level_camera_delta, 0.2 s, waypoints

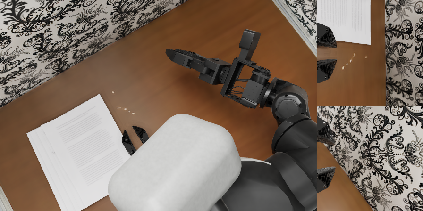R 41 920 371, -76 37 53, 57 77 29, 43. L -89 1104 179, -44 46 77, 87 1 49, 21. Camera 1130, 0 97 23, 100 0 0

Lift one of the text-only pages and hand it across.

R500500500500500500499 L510487494500500500501
